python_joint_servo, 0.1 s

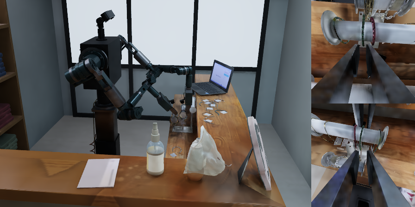R joints -62 107 28 -82 -17 81 52, 448 94 -55, 68 16 -71, 22 -97 0, 12. L joints -137 -98 149 -67 -36 100 119, 532 108 -49, 0 1 -100, -5 100 1, 11. Camera 518 -1837 712, -10 93 -34, 99 10 0
right.servo_j([-1.076, 1.868, 0.486, -1.423, -0.301, 1.422, 0.908])
right.gripper.move(0.012)
left.servo_j([-2.391, -1.715, 2.595, -1.174, -0.620, 1.744, 2.080])
left.gripper.move(0.011)

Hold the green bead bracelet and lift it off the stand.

right.gripper.move(0.011)
left.servo_j([-2.372, -1.722, 2.584, -1.165, -0.592, 1.738, 2.095])
left.gripper.move(0.009)
